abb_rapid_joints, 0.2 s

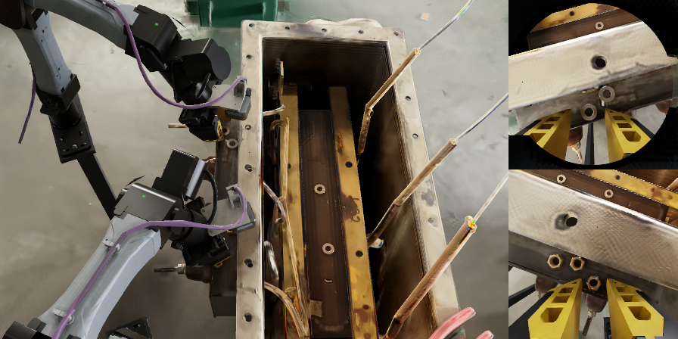R joints 45 67 55 -60 20 44, 210 -177 831, 45 -3 -89, -4 -100 1, 28. L joints -40 93 74 -44 -1 -2, 303 56 830, 37 -29 -88, -62 -79 0, 41. Camera 127 -543 1702, 19 47 -86, 93 -38 0
T_ROB_R: MoveAbsJ [45.3,67.0,55.2,-59.5,19.8,43.9], vmax, fine, tool0;
T_ROB_R: g_MoveTo 27.7;
T_ROB_L: MoveAbsJ [-40.2,92.8,74.4,-43.6,-0.8,-1.9], vmax, fine, tool0;
T_ROB_L: g_MoveTo 41.5;

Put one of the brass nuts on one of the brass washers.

T_ROB_R: MoveAbsJ [45.2,66.7,55.0,-59.3,19.7,43.7], vmax, fine, tool0;
T_ROB_R: g_MoveTo 26.7;
T_ROB_L: MoveAbsJ [-40.3,93.3,74.6,-44.3,-0.8,-1.5], vmax, fine, tool0;
T_ROB_L: g_MoveTo 42.7;
